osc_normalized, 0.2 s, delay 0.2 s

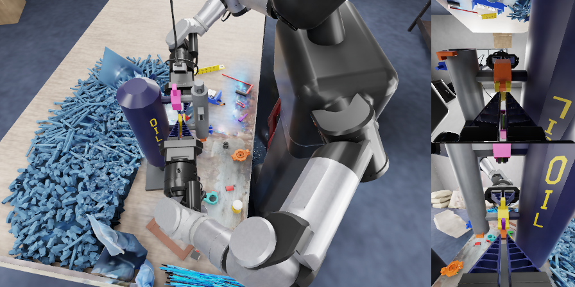R 364 -52 255, -3 99 -14, 100 3 0, 12. L 362 17 297, 3 -100 -3, 100 3 0, 10. Camera 278 469 887, -3 -53 -85, -100 5 0

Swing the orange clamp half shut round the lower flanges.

[-0.003, 0.004, 0.032, 0.000, 0.000, 0.000, 0.89, 0.000, 0.000, 0.000, 0.000, 0.000, 0.000, 1.00]
